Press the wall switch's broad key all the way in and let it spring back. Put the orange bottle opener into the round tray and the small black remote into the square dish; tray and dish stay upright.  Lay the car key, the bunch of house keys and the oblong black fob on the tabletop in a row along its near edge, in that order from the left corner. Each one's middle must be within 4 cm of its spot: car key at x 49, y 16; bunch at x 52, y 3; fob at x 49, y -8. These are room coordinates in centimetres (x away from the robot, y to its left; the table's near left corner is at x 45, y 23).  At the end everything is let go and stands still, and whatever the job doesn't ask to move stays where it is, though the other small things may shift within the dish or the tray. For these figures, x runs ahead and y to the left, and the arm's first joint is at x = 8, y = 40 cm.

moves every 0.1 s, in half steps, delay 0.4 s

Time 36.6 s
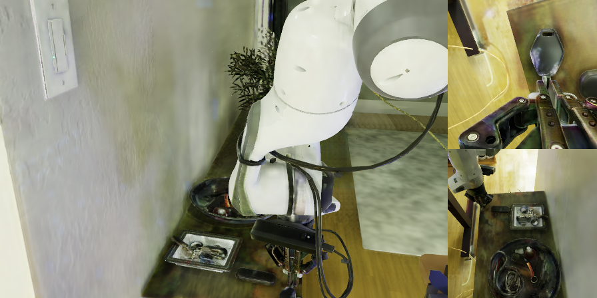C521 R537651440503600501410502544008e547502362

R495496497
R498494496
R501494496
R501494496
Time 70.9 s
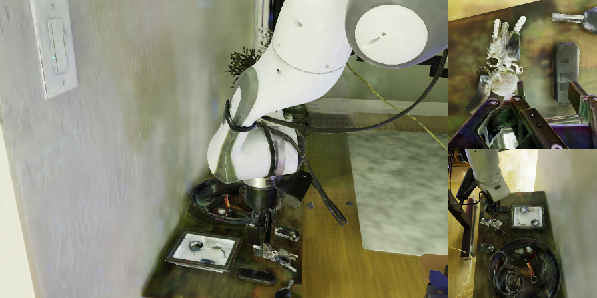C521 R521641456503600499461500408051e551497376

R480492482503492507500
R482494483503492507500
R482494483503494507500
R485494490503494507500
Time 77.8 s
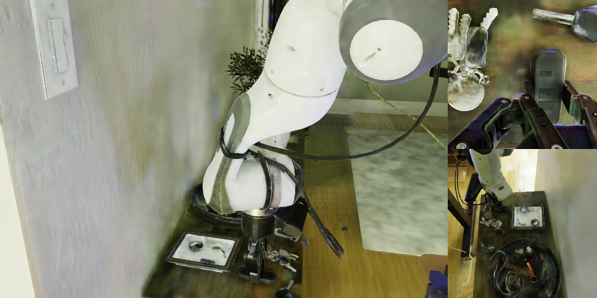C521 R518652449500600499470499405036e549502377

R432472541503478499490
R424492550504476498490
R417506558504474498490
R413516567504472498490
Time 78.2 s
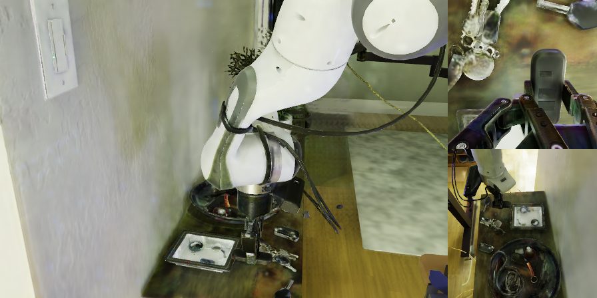C521 R514640451499600498477498403036e552496375

R409522572504470498490
R419526564504474498490
R419540561504474498490
R423552555501474498490
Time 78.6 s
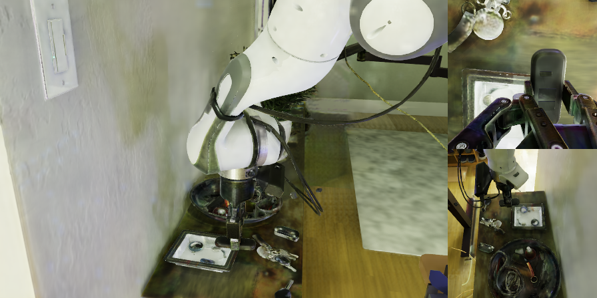C521 R504635455499600498487498401036e552497377

R434554543501476498490
R450564532501480498490
R463568524503484499490
R470568513502486501490
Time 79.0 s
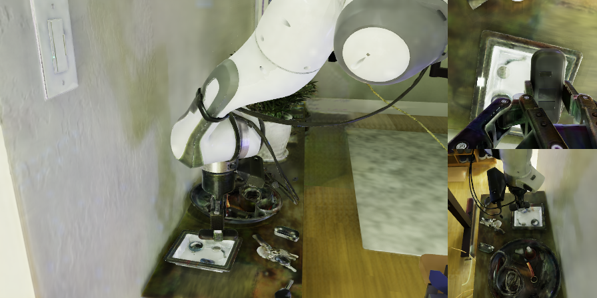C521 R495635463500600499498499400036e550504381

R473562508502488501490
R476554508502490501490
R478546507502492501490
R478542507502494501490
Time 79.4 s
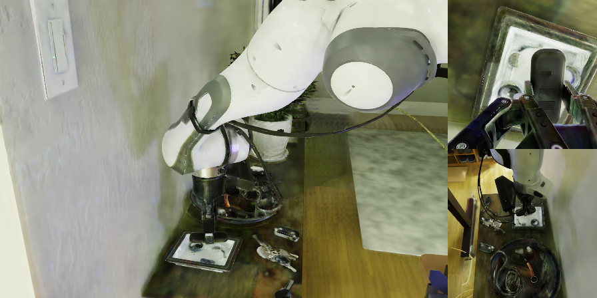C521 R490641467501600499505499400036e548513386

R480542506501494503490
R481542504
R482542502
R482536502
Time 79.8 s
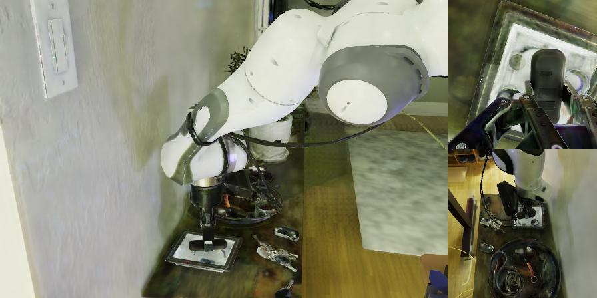C521 R489646468501600499507499400036e548517387

R482530502
R481526504502496504490
R482522502
R482522502
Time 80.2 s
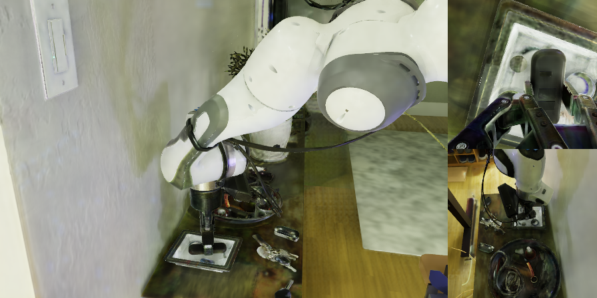C521 R489649468502600499508498400036e547520388

R482522502
R483520503
R489516505
R494510506
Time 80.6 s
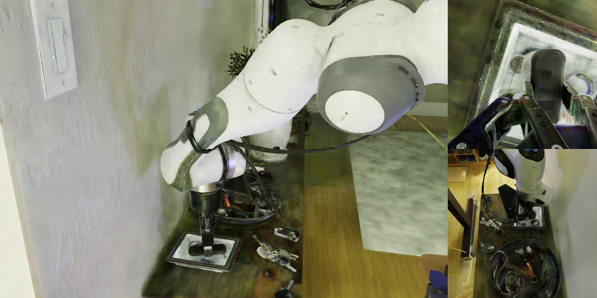C521 R489649468502600498508498400036e547521388

R498504503
hold
R498496499
R499496497
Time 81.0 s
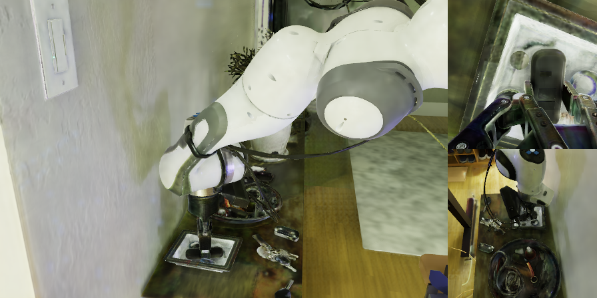C521 R487652468500600499509499400036e547523389

R501496498
R502498497
R502498497
R502498497
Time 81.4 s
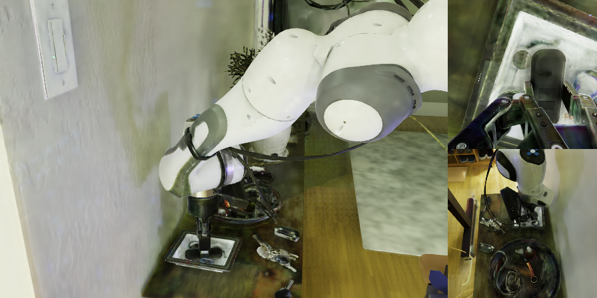C521 R487653469500600500510500400036e547524389

R502498497
R502498497
R502498497500500500514
R502498497500500500509
R502498497500500500509
R502498497
R502498497
R502498497
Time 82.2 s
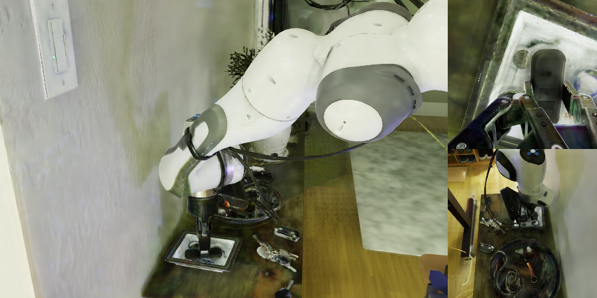C521 R487652469500600500510500400038e547524389

R502498497
R499498497
R499498497
hold
hold
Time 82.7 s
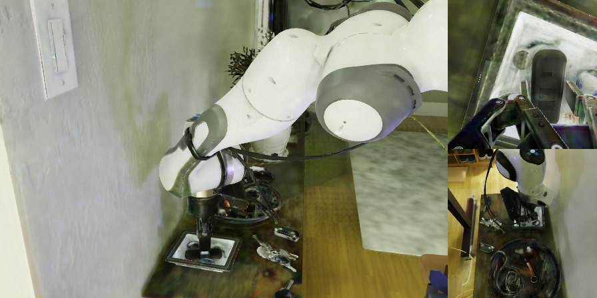C521 R487653469500600500510500400044e547523389

R500472500
R500446500
R508410491500500500540
R520384484499500497540
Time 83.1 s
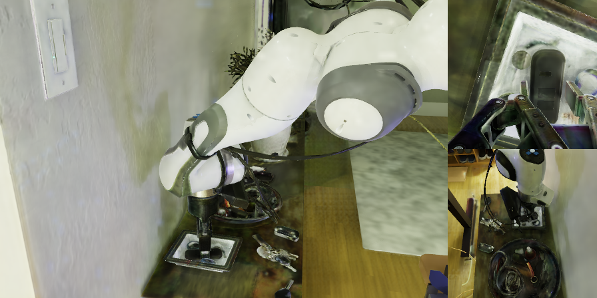C521 R487652468500600500510500400044e547523389

R538366468499500497540
R554358451499500494530
R550396456497500493521
R544434466496500492512
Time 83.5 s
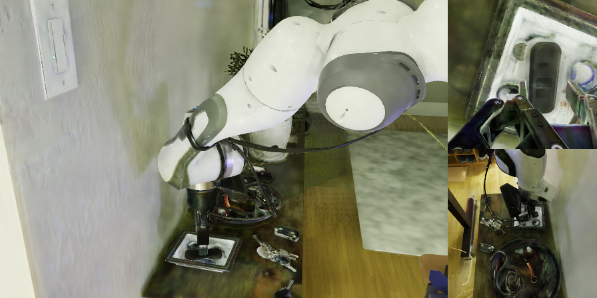C521 R485646468498600500510500400052e548518387

R535470483496500492500
R530492498498498492500
R523498508501498491500
R515498510501498491500
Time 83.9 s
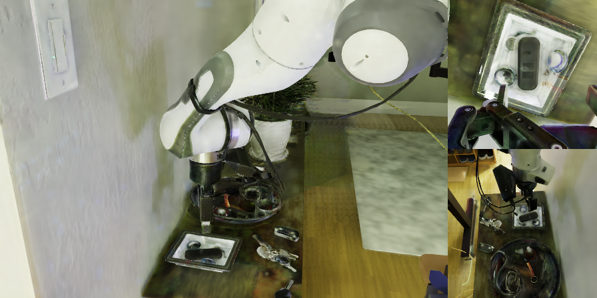C521 R488628464496600501509501400086e550503381

R508494510502500494500
R502494508
R497496505
R493498503
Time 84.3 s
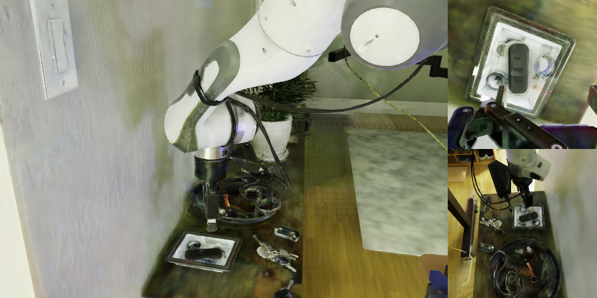C521 R491627461498600499510499400087e552499380

R494500501
R494502501
R498502503
R499504502
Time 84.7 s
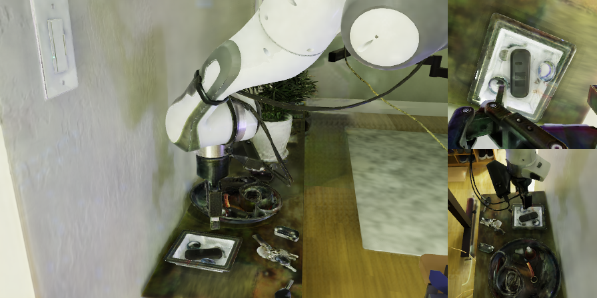C521 R493626462500600499510500401087e552499380

R501504503
R501504503
R501504503
R501504503
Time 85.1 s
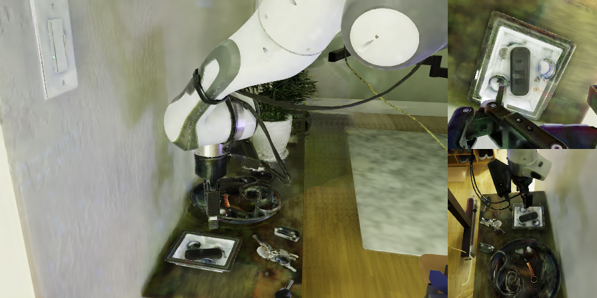C521 R492625462500600500509500400087e552499379

R499504502
hold
hold
hold
hold
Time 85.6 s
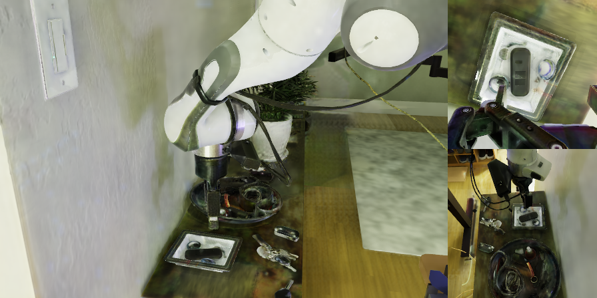C521 R492626462500600500509500400087e551499379

hold
hold
hold
hold
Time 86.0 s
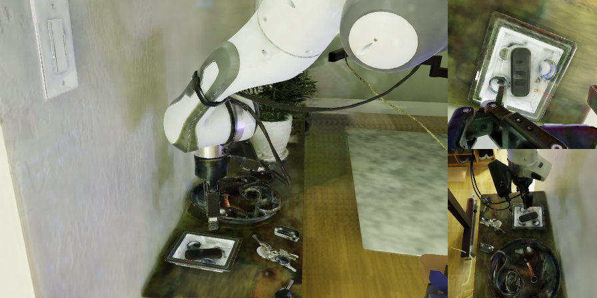C521 R492626462500600500509500400087e551500379

hold
hold
hold
hold
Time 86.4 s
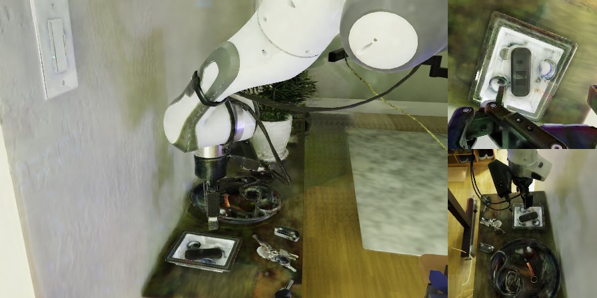C521 R492626462500600500509500400087e551500379

hold
hold
hold
hold
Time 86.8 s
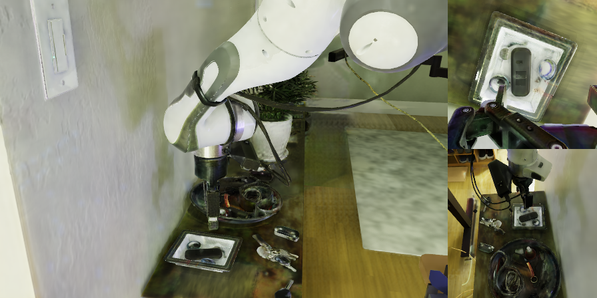C521 R492626462500600500509500400087e551500379

done
